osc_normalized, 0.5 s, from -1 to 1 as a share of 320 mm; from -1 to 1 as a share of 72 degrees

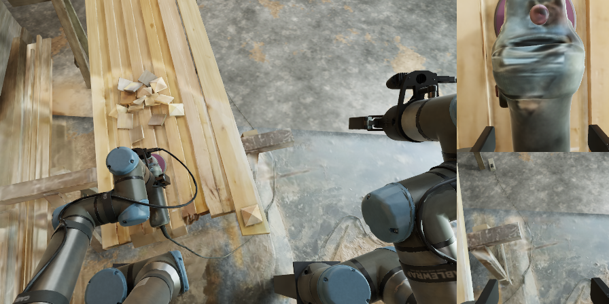R 372 -370 436, 50 0 -87, -1 -100 -1, 88. L 326 264 88, 9 2 -100, 23 -97 0, 87. Camera 26 -23 1014, 43 1 -90, -1 -100 -2

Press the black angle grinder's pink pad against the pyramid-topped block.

[0.000, 0.000, 0.000, 0.000, 0.000, 0.000, -1.00, 0.000, 0.000, 0.091, 0.000, 0.000, 0.000, -0.99]
